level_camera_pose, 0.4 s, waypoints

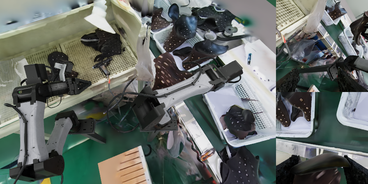R 308 615 354, 19 80 56, 44 44 -78, 67. L -234 578 309, 75 49 45, 66 -65 -39, 56. Camera 880, 0 91 42, 100 0 0
R577654339519580556544544422067 L442644327575549545566435461056

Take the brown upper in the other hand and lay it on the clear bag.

R542649341511576564560547435027 L459647315594516531532425442056
